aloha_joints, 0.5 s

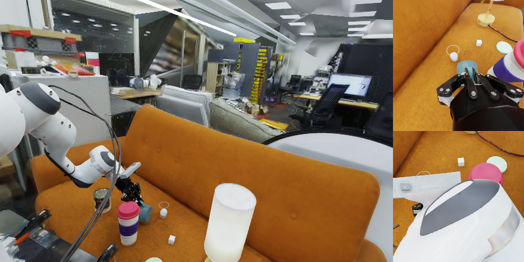R joints 52 91 -35 -76 2 138 -59, 589 95 94, 10 -68 -72, -99 -17 2, 16. Camera -60 -426 791, 88 34 -34, 38 -92 8
[0.914, 1.586, -0.603, -1.322, 0.034, 2.406, -1.031, 0.18]

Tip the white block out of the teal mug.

[0.899, 1.590, -0.595, -1.299, 0.023, 2.390, -1.018, 0.05]
